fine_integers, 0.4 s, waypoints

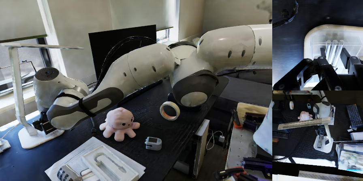R 832 317 27, 47 -9 -88, 19 98 0, 33. Camera 155 610 496, 50 -74 -44, -84 -54 -5
83201,31722,2679,2591,26342,-621,3258

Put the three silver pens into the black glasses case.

83270,31677,2693,2562,26320,-619,44
